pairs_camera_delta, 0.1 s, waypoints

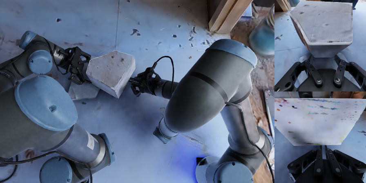R -30 -52 1000, -72 -21 66, 47 -84 25, 12. L -206 -80 981, 66 35 67, -21 93 -29, 83. Camera 973, -1 -29 -96

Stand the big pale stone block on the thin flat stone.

R: position x=-4 y=-3 z=-4 rotation rx=+0.7 ry=-0.5 rz=+0.9 grip=+1 | L: position x=-1 y=+1 z=-1 rotation rx=+0.0 ry=+0.1 rz=+0.1 grip=-9
